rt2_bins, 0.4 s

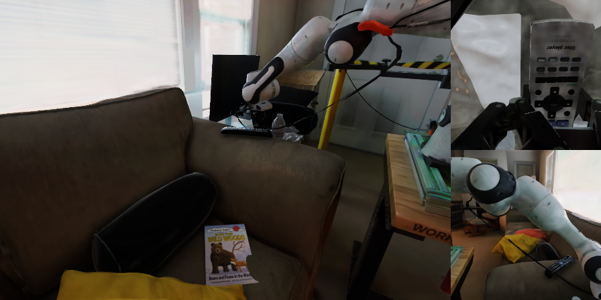R 678 -239 327, -11 -7 -99, 28 -96 4, 50. Camera 235 795 756, 49 -77 -41, -84 -54 1

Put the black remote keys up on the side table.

0 128 129 129 128 129 128 72
